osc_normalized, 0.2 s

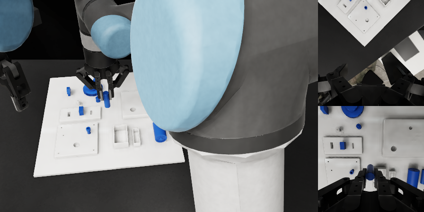R 512 101 129, 0 0 -100, 7 -100 0, 15. L 330 251 295, -1 2 -100, -68 -73 -1, 85. Camera -119 4 697, 71 -5 -70, -6 -100 1

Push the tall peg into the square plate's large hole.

[-0.347, 0.376, -0.213, 0.000, 0.000, 0.000, 1.00, 0.000, 0.000, 0.000, 0.000, 0.000, 0.000, -1.00]
